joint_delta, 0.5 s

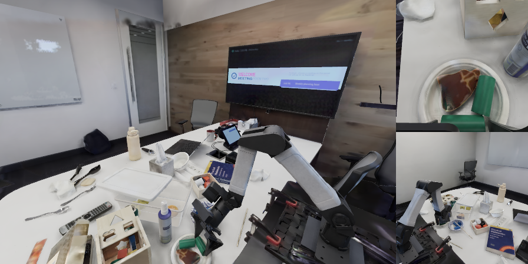R joints 16 138 53 26 -38 -43, 353 184 29, 23 70 -67, 94 -33 -2, 74. Camera 87 534 648, 62 -71 -34, -75 -66 3

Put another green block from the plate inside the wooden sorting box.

R499501497512498500458
